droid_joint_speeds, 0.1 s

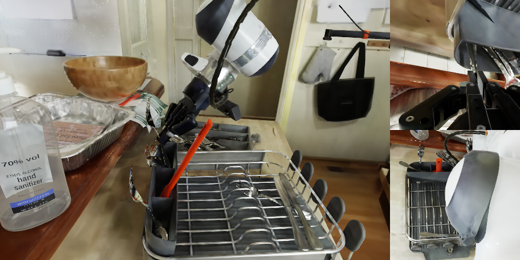R joints -9 25 19 -116 72 158 -106, 682 140 182, 44 53 -72, -74 68 4, 9. Camera 405 600 472, 35 -82 -45, -92 -40 3

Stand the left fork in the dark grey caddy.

[0.00, -0.01, 0.01, -0.01, 0.01, 0.01, 0.00, 1.00]
